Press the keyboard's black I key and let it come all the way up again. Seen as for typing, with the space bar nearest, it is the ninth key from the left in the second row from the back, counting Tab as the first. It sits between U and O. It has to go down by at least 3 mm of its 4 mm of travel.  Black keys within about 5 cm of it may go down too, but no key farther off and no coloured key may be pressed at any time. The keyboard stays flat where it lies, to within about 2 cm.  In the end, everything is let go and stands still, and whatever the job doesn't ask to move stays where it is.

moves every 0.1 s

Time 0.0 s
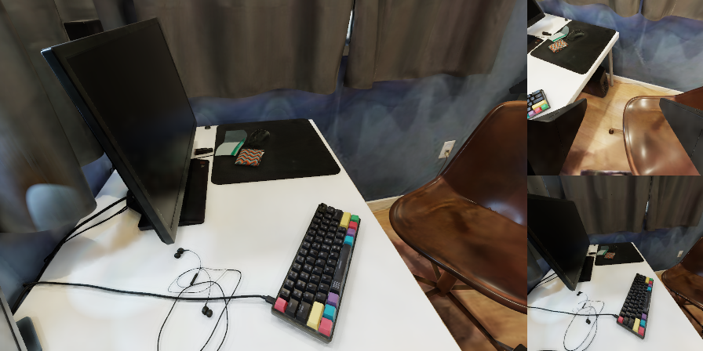C534 R623543380463566566588501548087

R491503497499499499460
R483506493499497499460
R469511487498495498460
R460514484497493497460
R449519479496491496472
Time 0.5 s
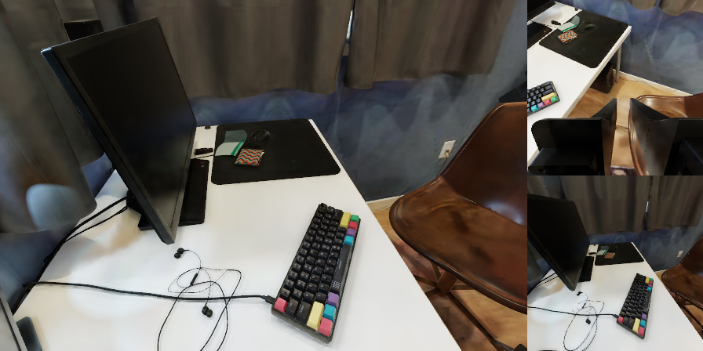C534 R609548375461570560583498556008

R445522476496490495484
R441524474495488495500
R442524474495488495500
R442525475495488495500
R442526474495488495500
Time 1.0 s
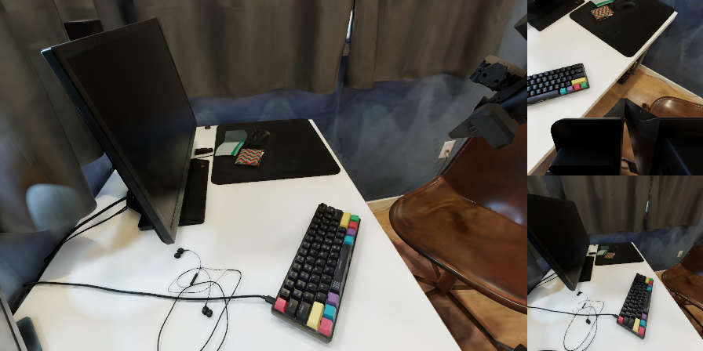C534 R581561362457578546569496572000

R444528475495489495500
R444529475495489495500
R444531476495490496500
R445533478496491496500
R446535480497492497500
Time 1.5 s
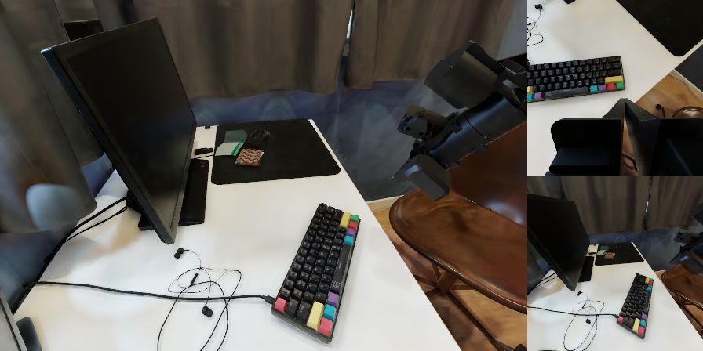C534 R554577350458585532555496583000

R446537481497493497500
R451536485497493497500
R457535489497494497500
R466530493497495498500
R472525495498495499500
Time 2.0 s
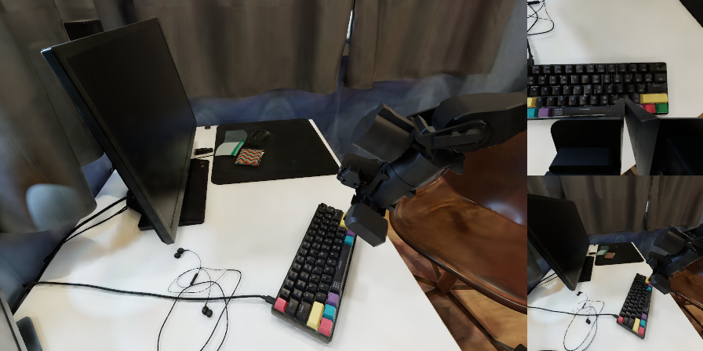C534 R533595344460588524547498588000

R481518497499496499500
R486514498499497499500
R492506500
R497502500
hold
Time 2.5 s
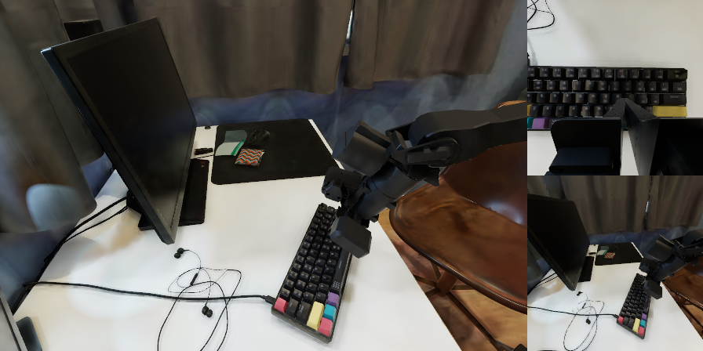C534 R528601344460589521544498590000

hold
R494500500
R489503501
R486505501
R485507499
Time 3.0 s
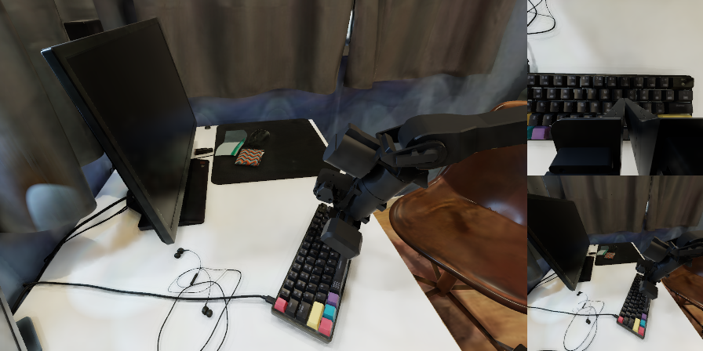C534 R524602344460589521544498590000

R487507500
R490508500
R495510501
R499510500
R500510499
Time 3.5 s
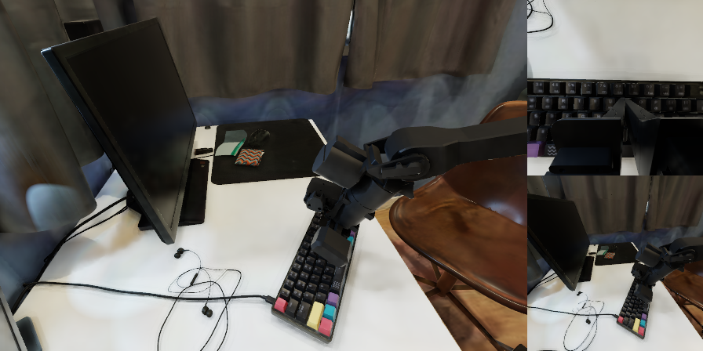C534 R521607344460589521543498590000

R500509499
R500506500
R500504500
R500502500
R500503500
R500503500
R501503500
R501502500
R501503500
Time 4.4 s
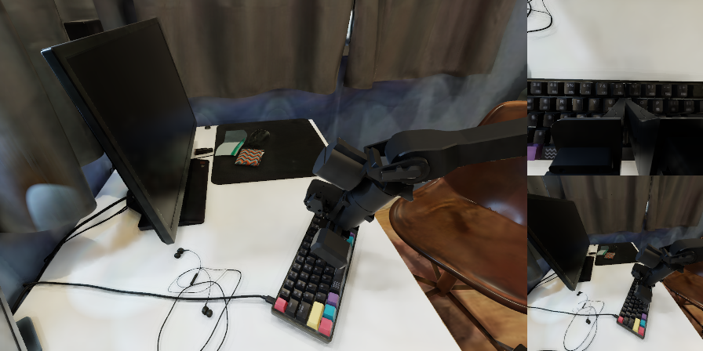C534 R521608344459589521543499590000

R501494500
R502485499
R505473498
R508464496
R513462493500500501540
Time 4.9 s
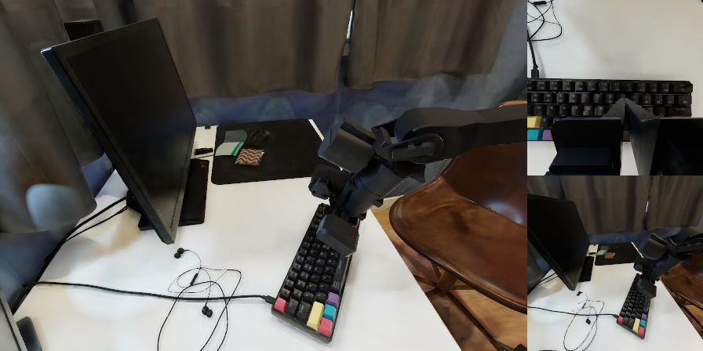C534 R523597343460589521543499590004

R516463492500500501540
R516470492500501500540
R515475492500501500540
R511483494500500500538
R508488496499500500525
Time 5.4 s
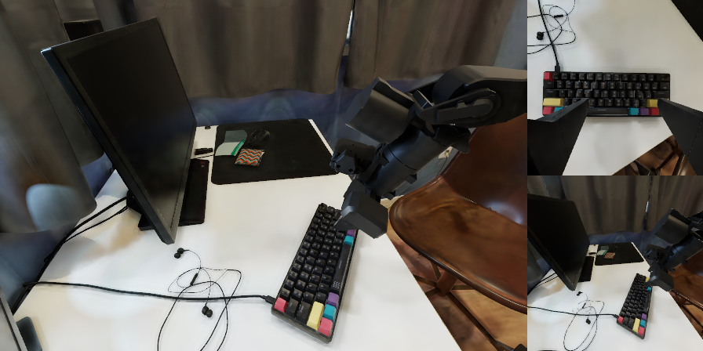C534 R530584339460589521544498590085

R504494498
R502498499
hold
hold
hold
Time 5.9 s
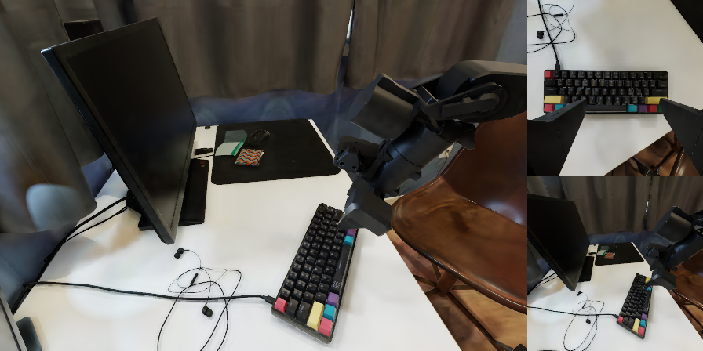C534 R531583339460589521544498590086

hold
hold
hold
hold
hold
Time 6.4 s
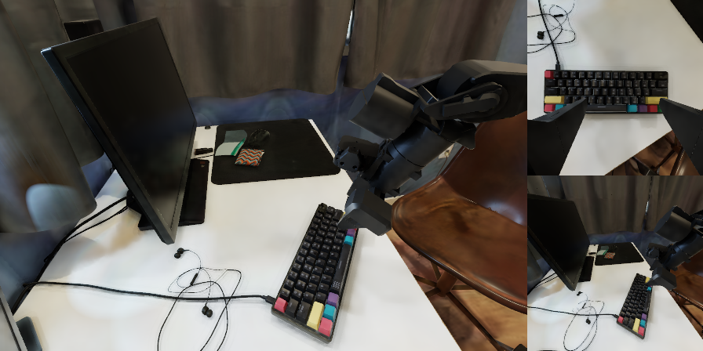C534 R531583339460589521544499590086

hold
hold
hold
hold
hold
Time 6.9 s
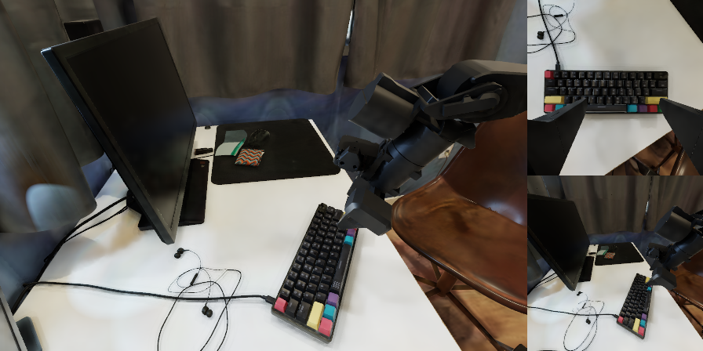C534 R531583339460589521544499590086

done
